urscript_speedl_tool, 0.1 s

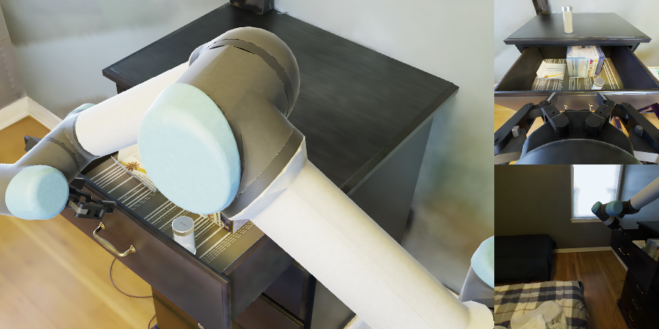R -282 814 805, 50 65 57, 75 0 -66, 85. Camera 818, 0 67 74, 100 0 0

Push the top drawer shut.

speedl(in_tool([0.000, 0.000, 0.000, 0.00, 0.00, 0.00]), a=5)
rq_move(1)
